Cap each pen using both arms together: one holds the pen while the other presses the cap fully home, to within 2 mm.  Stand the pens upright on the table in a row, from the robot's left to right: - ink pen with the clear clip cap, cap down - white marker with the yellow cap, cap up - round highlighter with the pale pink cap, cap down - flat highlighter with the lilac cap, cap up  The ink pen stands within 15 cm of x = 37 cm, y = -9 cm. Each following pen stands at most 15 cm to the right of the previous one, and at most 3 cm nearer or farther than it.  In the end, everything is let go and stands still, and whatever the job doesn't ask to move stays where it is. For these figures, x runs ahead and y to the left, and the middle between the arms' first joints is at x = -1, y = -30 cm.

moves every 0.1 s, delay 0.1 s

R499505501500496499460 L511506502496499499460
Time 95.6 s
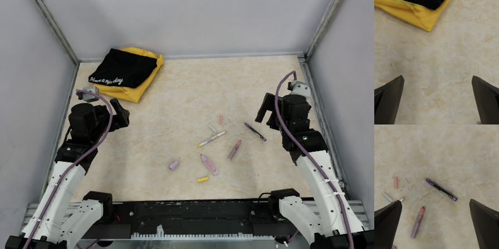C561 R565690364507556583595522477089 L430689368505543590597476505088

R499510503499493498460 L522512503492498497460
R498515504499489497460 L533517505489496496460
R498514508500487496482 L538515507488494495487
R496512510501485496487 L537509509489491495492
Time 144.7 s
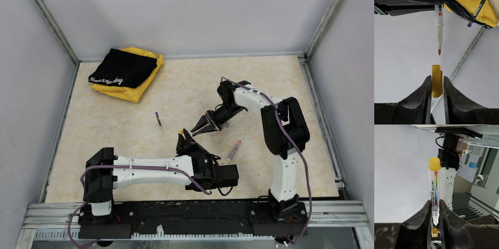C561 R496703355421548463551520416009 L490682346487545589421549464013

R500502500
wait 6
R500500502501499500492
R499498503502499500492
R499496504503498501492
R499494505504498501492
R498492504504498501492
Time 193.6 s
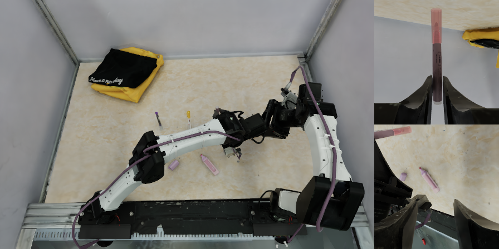C561 R553698352449576540579560486046 L521701377489570571404512474011

R543539502522488474500 L504508509500501504490
R541538503522487474500 L501508508500501505490
R539536502522487475500 L501507508500501505490
R538534502523486475500 L502508508500501506490
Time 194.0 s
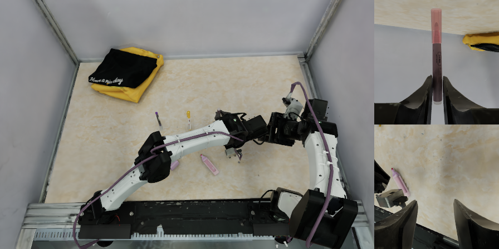C561 R561708349455574550587549507046 L522707378487570570404509473011

R538532501523486476500 L502510507500501506490
R536530501522486477500 L500510506499501507490
R530523503516489481500 L498504505500501506490
R527521503514490482500 L498500506500501505490
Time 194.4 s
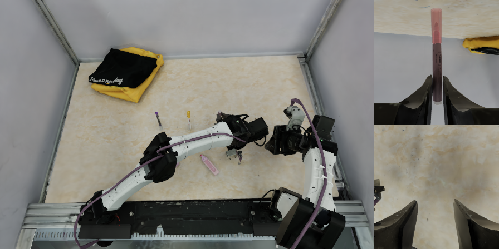C561 R568716346458568560591533526046 L523713379484571569404505473011

R525519503512491483500 L498499506501501504490
R525521500511493484500 L499499506501501503490
R522519500508494485500 L499500505501501503490
R520517500507495487500 L499499505501501503490
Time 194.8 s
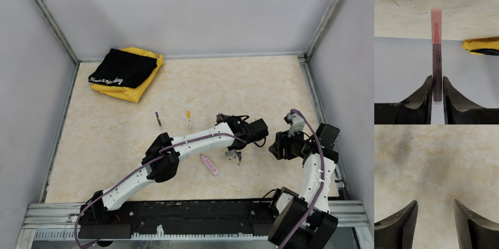C561 R572719346458563566590520538046 L523715379483571568404503473011

R519517500506495488500 L499500505
R520518498505496488500 L499500505
R518517498504497489500 L499499505
R516517498503497490500 L499500505
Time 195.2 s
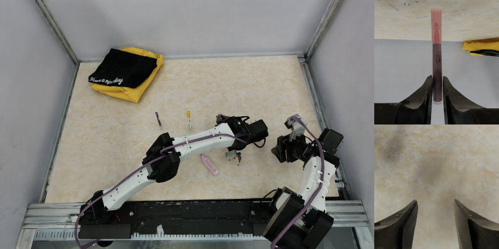C561 R575720346458559569589511544046 L523716379482571568404502473011

R515517498502498491500 L499501505
R514516498500499492500 L499501505
R512515498498500493500 L498501505
R511515498496501494500 L498501505501501503490
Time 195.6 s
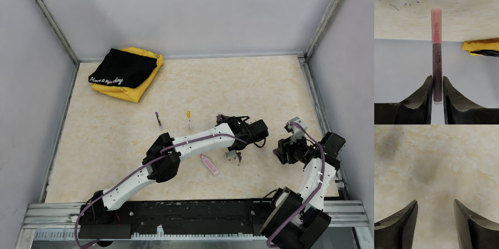C561 R577721346458557571588505548046 L523717379482571568404502473011

R511515497496502495500 L498500505501501503490
R511515497495503496500 L498499505
R510514497495503496500 L498498504
R509511497496503496500 L499497503
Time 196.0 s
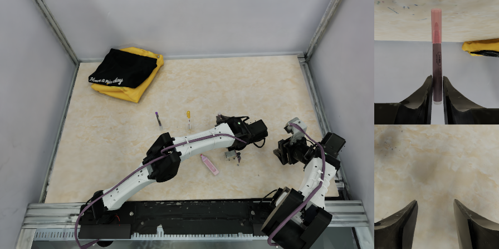C561 R577723346458557570587504549046 L523718380482571568404501473011

R508507498497503496500 L500497502
R505505498498502497500 L500497501
R503502499 L500497501
L500497501
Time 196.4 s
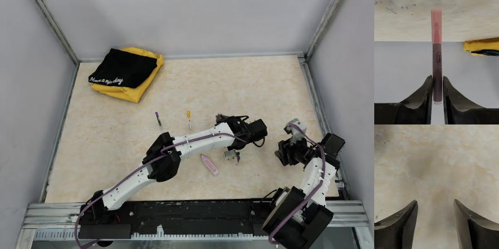C561 R579725346461560570588502547046 L523718380481571568404500474011

L500497501
L500498500
hold
hold
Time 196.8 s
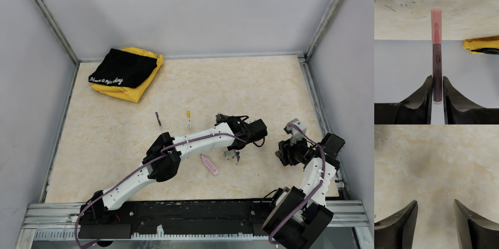C561 R580725345462561570588501547046 L523717380481570569404500474011

hold
L501502500
R499499500 L500504501
L500506501
L500507501
L499507500
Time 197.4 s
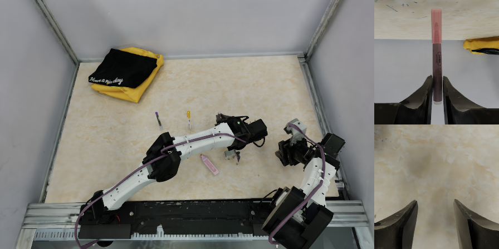C561 R580725345462561570588501547046 L523718381481570569404500474011

L499507500
L499508500
L498507500
L499505500
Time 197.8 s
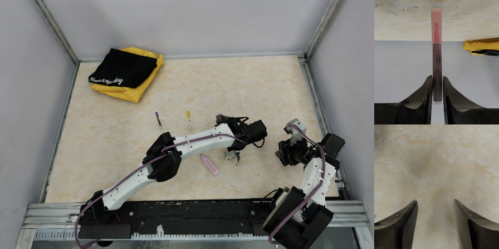C561 R580725345462561570588501547046 L523719381482570569404501474011

L498505500
L499503500500500500529
L499503500500500500529
L498502500500500500526
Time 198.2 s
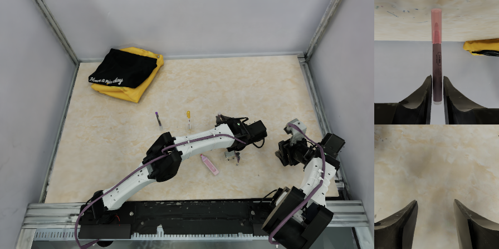C561 R579725345462561569588502547046 L523720381482570569404501474024

hold
L499498500
L500495501
L500495501
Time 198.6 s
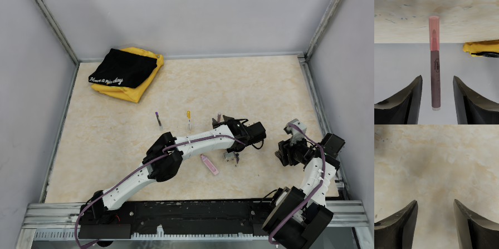C561 R579725345462561569588502547046 L523721381481570569404500474038

L501490497
L503486492
R494500499500500502500 L501483486500499499500
R489501499501499504500 L501481483500498498500
R486502498501499505500 L500481482500497497500
R484504497500499507500 L501481480500498496500
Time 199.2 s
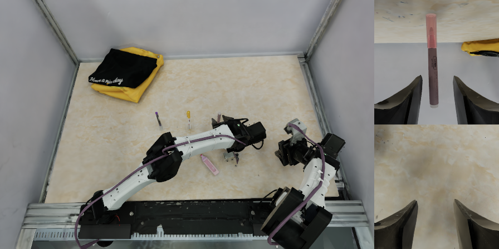C561 R579724345462560570588502547046 L522720380480570568404499473038

R485505498500499506500 L501481483500498496500
R488504499500499505500 L499482485500495493500
R489503500500499504500 L497483486499493491500
R491503500501499504500 L496484485498491488500
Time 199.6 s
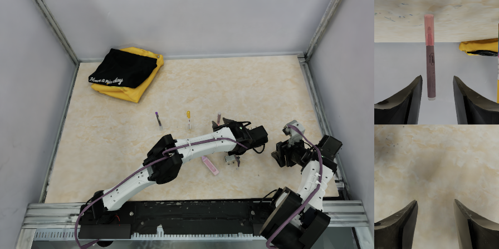C561 R575725345458558570588507547046 L522720376479570568404500471038

R490503500501499504500 L497485484498490486500
R492504500501499503500 L499485484497492487500
R494503500 L500488485497494490500
R496502501 L500492487497497494500
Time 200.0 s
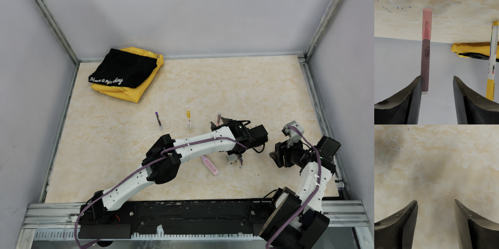C561 R574725344457556570588509547046 L521717375480571567407508464038

R496503501 L500494488497498496500
R497503500 L501494489497499496500
R497503500 L501494489497499497500
R497503500 L501494490497500497500
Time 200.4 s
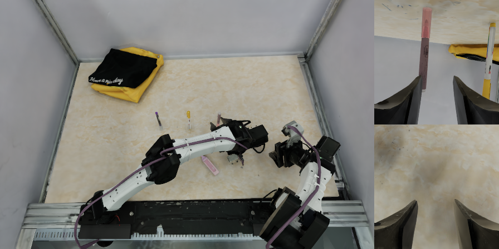C561 R573725344456556570588509547046 L520717374480572566408510462038

R498502500 L501495493498500498500
L500496497
hold
L499502501
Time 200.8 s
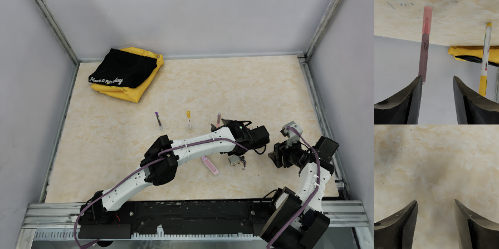C561 R573726344455556570587509548046 L521715372482574565408512462038

L500503502
L500503502
L500502502
L500502502
L500502502
L500502502
L500502501
L500502501
R497500500500500501500 L496504495499494495508
R493501499500499503500 L491505490497488489508
R490501499500499504500 L486508484496483484507
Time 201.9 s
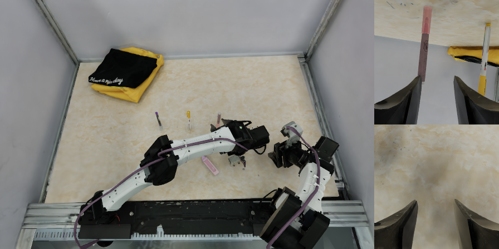C561 R572726344455555570587509548046 L520715371482574565409513460043

R488501499501498504500 L482508481495480481500
R487500499501498504500 L482502480496478477500
R487499500502498503500 L485498481497476474500
R486499500501499503500 L485499482497475474500
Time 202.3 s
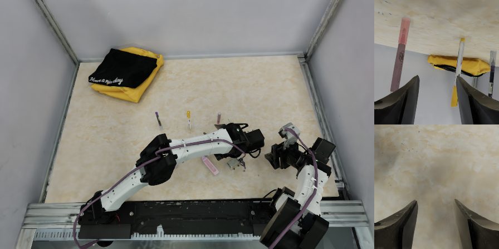C561 R569726343452554570586513549046 L513720366479579558419519445046

R486499499501499503500 L485504482497475474500
R484499499 L483508481496475475500
R484499499500499501500 L482509482496474476500
R482500499 L483507484496473475500
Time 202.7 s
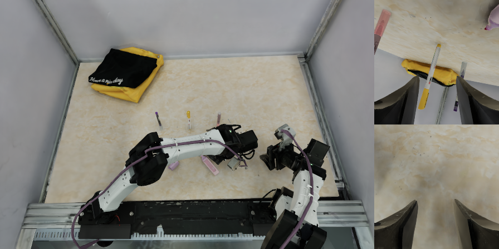C561 R563726343448551569584514552046 L506722359482584551437530429046

R484501500499501499500 L484506485497473475500
R484503500499503498500 L483506485496473476500
R484502500498504497500 L483506485496473476500
R483502501498505496500 L485506486496473476500
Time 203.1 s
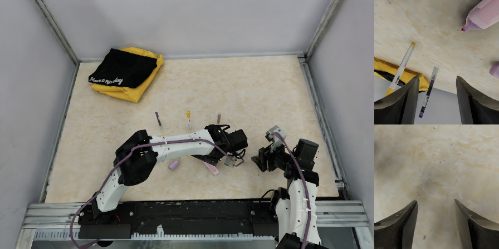C561 R555725341443549566580514558046 L498724354485588545461536415046

R483501502498506496500 L485506486496473477500
R482503503498507495500 L487505486495473477500
R482503504499509494500 L488505486495473477500
R481501507500510493500 L488505487495473478500
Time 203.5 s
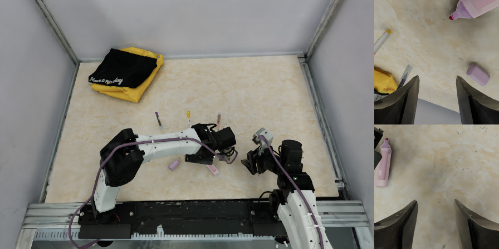C561 R545725338440551561576513564046 L490726349490592538488537408046

R480500510502511493500 L489505487495473478500
R480499513503512493500 L491504488494473479500
R479498515504513492500 L492504489494473479500
R477496517505514493500 L494504490493473479500
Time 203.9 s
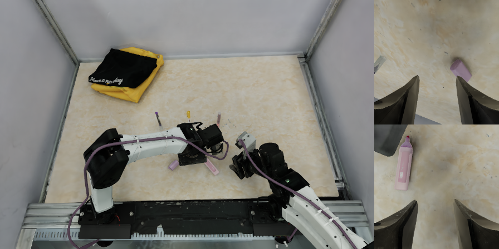C561 R534728334439557556572511568046 L484727345495595532516533407046

R475490520508514495500 L494505490493474479500
R472483523510515500500 L496505491493474480500
R468476526512515504500 L499505492493474480500
R475474527512514506500 L504503495495481484500
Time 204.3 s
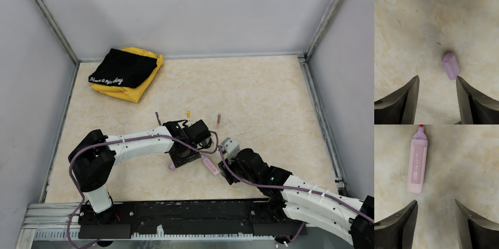C561 R526734330446566553573505568046 L479729342502596526543523413046

R476475525511513507500 L505504496495482485500
R478477524511512507500 L506504496495483486500
R477480520510510506500 L505505496495483486500
R478482518509509505500 L504505497495484487500
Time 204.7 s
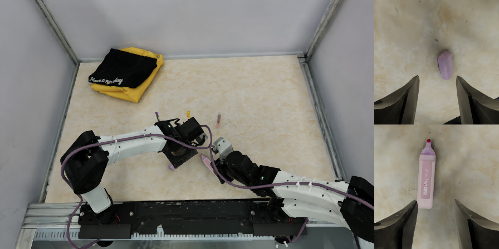C561 R520734332448564556576504565046 L477730340507597523559515421046

R481482520509509506500 L506504498496487488500
R483481520509509506500 L507504499497489489500
R486482519508508506500 L508503500497491491500
R487483518508508505500 L508504500498494492500
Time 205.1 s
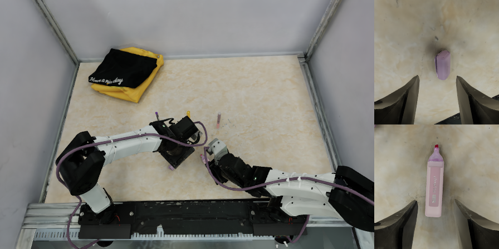C561 R516735332449564558577503564046 L476731339510597520569508428046

R487485517508507505500 L508505501499496493500
R488487517508507505500 L507507501500498494500
R489487517508507505500 L506507501500498495500
R491485517508507505500 L506504501500498495500
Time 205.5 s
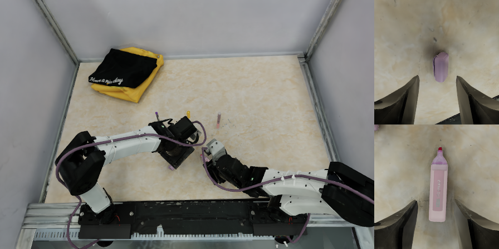C561 R514736332449563558577504564046 L477733338512597520571505430046

R494485516507506504500 L507503502500499495500
R495485515507506503500 L506502502500499495500
R496486514507506503500 L506502501500499496500
R497487514506506502500 L505502501500499496500
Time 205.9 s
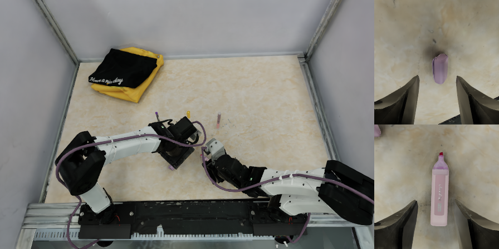C561 R513735333448561560578504563046 L477733338513597520572505430046

R497489511505505502500 L505501501500499497500
R498492508503503501500 L504501501
R500497504 L503500501
hold
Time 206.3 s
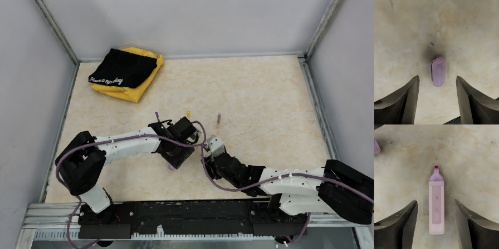C561 R512732336450557565580503560046 L478734339515597520572503431046

R501502499
R501502499
R501501499
R501501499
R501501499
R501501499
R501501499
R501501498
R501501498
R500506499 L499504499500501500500
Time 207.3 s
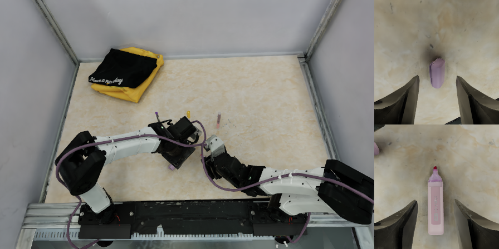C561 R512732336450557565581503559046 L479734339516597520572502431046

R500510500 L500509499500502500500
R499514500 L500513499
R499518499 L503515501
R500518498 L504515502
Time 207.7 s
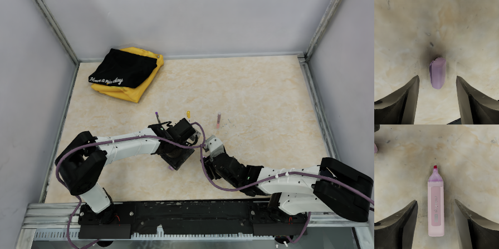C561 R512734337451558565580502559046 L478736338515597519572502431046

R502517498 L505516502
R501513498 L504515502
R501510499 L504515502
R501508499500499502494 L503512502500502500493
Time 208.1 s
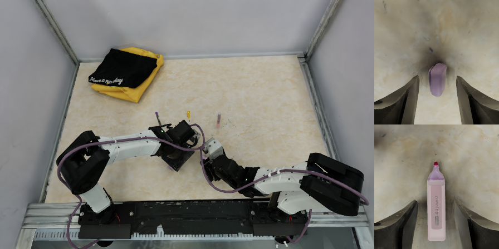C561 R512738336451558565580502559046 L478738338516597520572502431046

R502508498500499501494 L503510501500502500493
R503506498500499501490 L502508501500502501490
R504507497500499500494 L502507501499502501495
R505507497 L502507501
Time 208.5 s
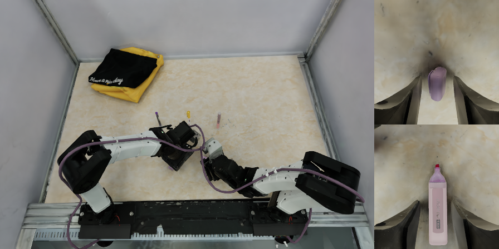C561 R511738337450557565580503560038 L478740338517596521572502431038

R505507497 L502506500
R505507497 L502505501
R504505498 L502503501
R504505498499500498465 L502503501500501500464
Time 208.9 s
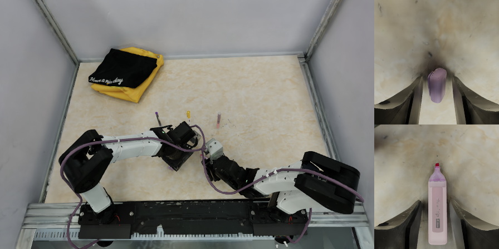C561 R511739337449556565580503560036 L478740338516597520572502431036

R504506497498500498465 L502503501500501500464
R503506497498500498477 L501503501500501501476
R504506497498500498478 L500503501500500501479
R504505497498500498479 L500503501500500501479
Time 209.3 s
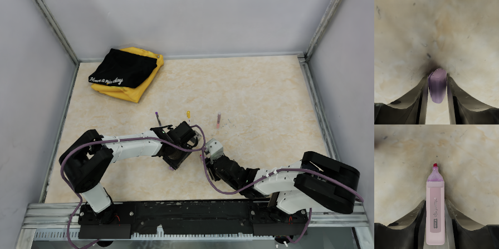C561 R511739337448555565580503560023 L479740338517597520572501430022

R504505497498500498478 L499503501500500501479
R504500497 L499498500
R504494497 L499492500
R504483497 L500481501
R502472498 L500469502
R496455501501501505490 L501450506504495497490
R489438504505503514490 L501435509507489493490
